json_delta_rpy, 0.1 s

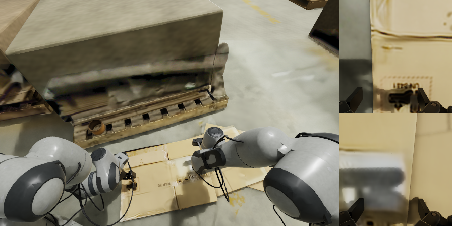R 403 -100 28, -2 7 -100, 23 -97 -7, 88. L 299 349 27, 2 -8 -100, 23 -97 8, 88. Camera -15 7 1012, 64 9 -76, 5 -100 -7

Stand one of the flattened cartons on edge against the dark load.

{"right": {"position": {"x": -0.6, "y": -0.2, "z": -2.3}}, "left": {"position": {"x": -0.1, "y": -0.2, "z": -2.4}}}
